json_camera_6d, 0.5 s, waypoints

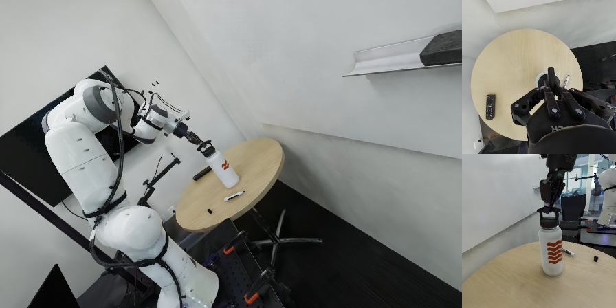R -142 -49 1170, 80 51 33, 18 33 -93, 17. Camera 598, -55 -75 -37
{"arm": {"position": [-0.142, -0.049, 1.170], "rotation": [0.578, -0.798, -0.168, 0.179, 0.325, -0.929], "gripper": 0.017}}

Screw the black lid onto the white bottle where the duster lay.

{"arm": {"position": [-0.139, -0.045, 1.170], "rotation": [0.578, -0.798, -0.168, 0.178, 0.325, -0.929], "gripper": 0.032}}
